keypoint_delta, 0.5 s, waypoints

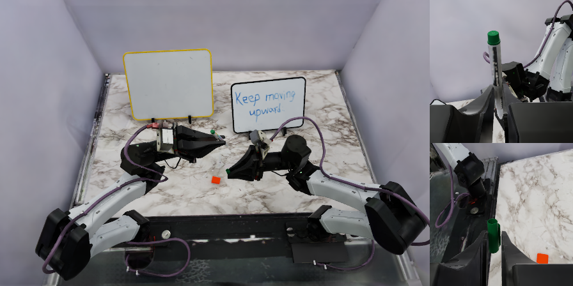R 53 748 325, -100 0 -9, -9 24 97, 13. L 9 565 332, 90 -44 1, 10 19 -98, 9. Camera 956, 0 87 50, 100 0 0

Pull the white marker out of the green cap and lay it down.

R501505501497506517500500493 L499496500497496508498499490
